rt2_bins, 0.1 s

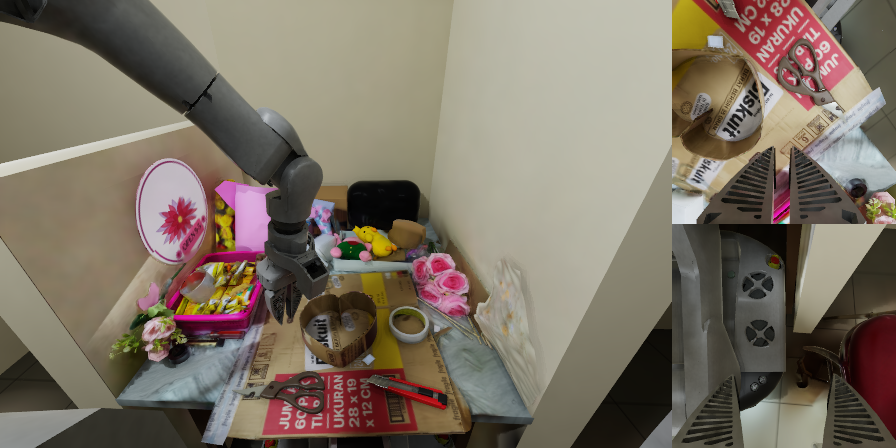R -201 -270 -166, 34 0 -94, 0 -100 0, 119. L 188 148 123, 12 18 -98, -68 73 5, 19. Base. Camera -249 22 567, 89 1 -46, -2 -100 -5

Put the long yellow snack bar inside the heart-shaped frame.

0 128 128 128 128 128 128 2 130 132 129 129 129 126 214 128 128 128
